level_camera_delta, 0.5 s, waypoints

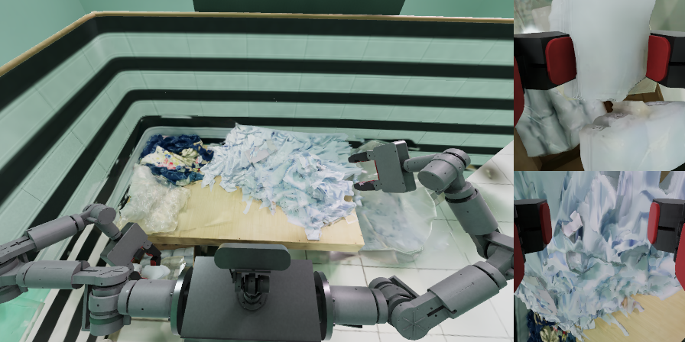R 463 807 647, -14 82 55, 19 57 -80, 106. L -509 1189 310, 25 94 -25, -32 -16 -93, 27. Camera 1471, 0 78 63, 100 -1 0

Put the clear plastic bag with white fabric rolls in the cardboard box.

R500500500 L484555525509499504491
